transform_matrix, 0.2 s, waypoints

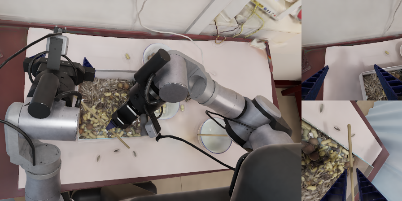R 245 98 128, -35 36 -87, -61 62 50, 22. L 435 229 204, 79 -11 -61, -13 -99 1, 103. Camera 150 201 862, 22 -30 -93, -7 -95 29
right matrix: -0.714 -0.607 -0.350 0.245 -0.700 0.618 0.357 0.098 -0.001 0.500 -0.866 0.128; gripper: 0.022
left matrix: 0.605 -0.130 0.786 0.435 -0.070 -0.991 -0.110 0.229 0.793 0.012 -0.609 0.204; gripper: 0.103

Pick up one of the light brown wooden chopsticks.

right matrix: -0.712 -0.608 -0.351 0.243 -0.702 0.616 0.357 0.100 -0.001 0.501 -0.866 0.123; gripper: 0.021
